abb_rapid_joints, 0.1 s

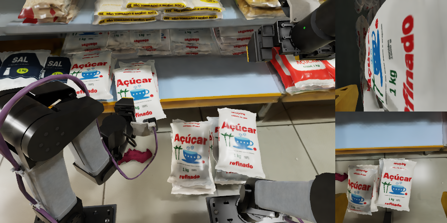R joints -12 77 97 -83 -6 -10, 271 -272 309, 46 1 -89, -1 -100 -1, 93. L joints -34 110 11 81 -19 78, 323 82 49, 93 -22 -29, -30 -3 -95, 67. Camera -49 -7 603, 54 -4 -84, -7 -100 1
T_ROB_R: MoveAbsJ [-12.5,76.5,96.8,-83.5,-6.0,-10.3], vmax, fine, tool0;
T_ROB_R: g_MoveTo 93.0;
T_ROB_L: MoveAbsJ [-33.6,110.3,11.2,81.3,-19.4,78.1], vmax, fine, tool0;
T_ROB_L: g_MoveTo 66.9;

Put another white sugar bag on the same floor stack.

T_ROB_L: MoveAbsJ [-33.5,109.9,11.3,80.5,-19.5,78.0], vmax, fine, tool0;
T_ROB_L: g_MoveTo 27.0;
